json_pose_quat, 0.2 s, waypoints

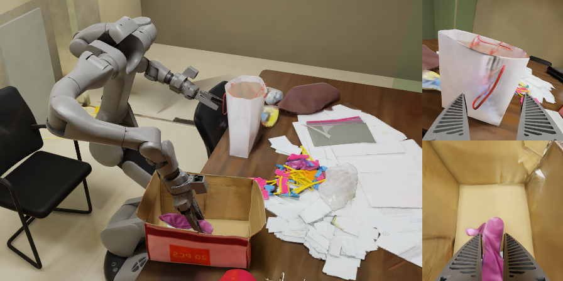R 447 -349 81, 35 10 -93, 24 -97 -1, 46. L 298 266 215, 93 2 -36, 14 -94 30, 119. Camera 902 -1456 1265, -29 77 -56, 94 35 0
{"right": {"position": [0.447, -0.349, 0.081], "rotation": [0.027, -0.975, -0.120, -0.183], "gripper": 0.046}, "left": {"position": [0.298, 0.266, 0.215], "rotation": [0.088, 0.813, 0.144, 0.557], "gripper": 0.119}}

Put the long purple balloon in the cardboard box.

{"right": {"position": [0.446, -0.348, 0.071], "rotation": [0.027, -0.974, -0.123, -0.186], "gripper": 0.014}}
